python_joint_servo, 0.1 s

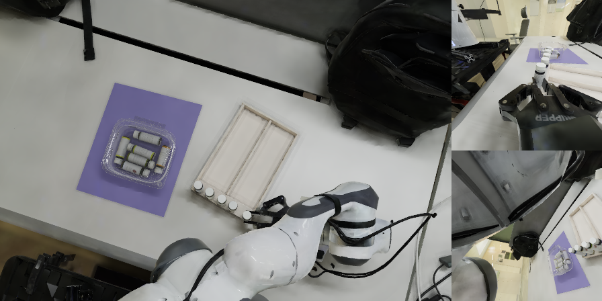R joints -33 74 -24 -66 52 65 17, 432 -255 64, -13 93 -33, 99 12 -5, 22. Camera 353 -221 1334, 18 6 -98, 29 -96 -1
arm.servo_j([-0.577, 1.289, -0.412, -1.150, 0.900, 1.138, 0.299])
arm.gripper.move(0.022)

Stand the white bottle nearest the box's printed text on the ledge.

arm.servo_j([-0.600, 1.319, -0.381, -1.120, 0.927, 1.121, 0.277])
arm.gripper.move(0.000)
